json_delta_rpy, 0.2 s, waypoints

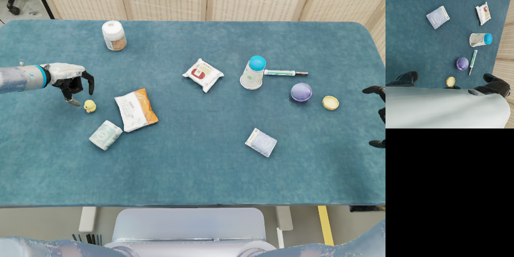R 314 -381 212, 47 41 -79, 76 27 59, 102, tips -19 75 129, -32 165 125, -32 79 86, -47 75 74, -63 69 70. L 466 315 52, -30 -30 -91, 87 -47 -13, 43, tips 2 92 117, 20 131 139, 27 73 101, 42 71 88, 56 65 74. Camera -2 4 708, 49 -1 -87, 1 -100 2

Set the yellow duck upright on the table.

{"left": {"position": {"x": -0.5, "y": -1.7, "z": -6.0}, "rotation": {"roll": 0.0, "pitch": 0.1, "yaw": -0.2}, "grip": 0.39}}
